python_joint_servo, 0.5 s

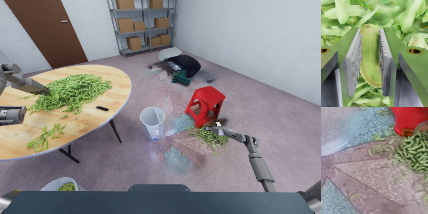R joints -98 96 111 -98 26 45 -13, 596 -425 625, 72 2 -69, 1 -100 -2, 81. L joints 32 54 -103 -27 -25 64 1, 716 852 856, 53 20 -83, 36 -93 0, 13. Torso joints 15. Base. Camera 60 1 1371, 72 0 -70, 0 -100 1
right.servo_j([-1.714, 1.684, 1.941, -1.703, 0.458, 0.785, -0.230])
right.gripper.move(0.081)
left.servo_j([0.558, 0.939, -1.790, -0.470, -0.437, 1.125, 0.021])
left.gripper.move(0.013)
torso.move(0.015)
base.move(0.000, 0.000, 0.000)

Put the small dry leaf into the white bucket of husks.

left.gripper.move(0.023)
